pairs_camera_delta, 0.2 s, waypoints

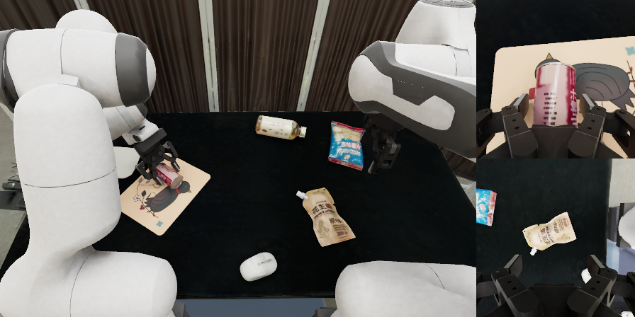R 298 -8 668, -1 66 75, -8 75 -66, 85. L -234 56 986, 46 80 40, -63 61 -49, 65. Camera 825, 0 -64 -77

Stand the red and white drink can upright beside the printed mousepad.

L: position x=-1 y=+1 z=+0 rotation rx=+0.0 ry=+0.0 rz=+0.1 grip=-41
